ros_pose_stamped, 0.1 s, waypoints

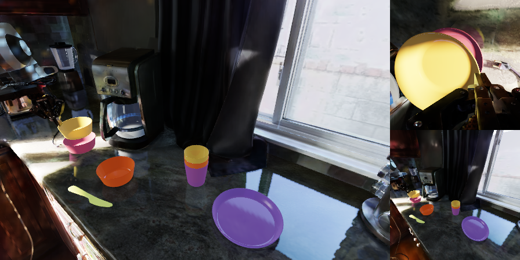R 420 463 121, 18 -15 -97, -68 69 -23, 2. Camera 209 -399 480, 68 56 -47, 64 -77 1
pose: {position: {x: 0.4202, y: 0.4626, z: 0.1213}, orientation: {x: -0.377, y: 0.919, z: -0.103, w: 0.058}}
gripper: {position: 0.0018}

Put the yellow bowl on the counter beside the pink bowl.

pose: {position: {x: 0.4200, y: 0.4648, z: 0.1210}, orientation: {x: -0.375, y: 0.921, z: -0.099, w: 0.040}}
gripper: {position: 0.0002}
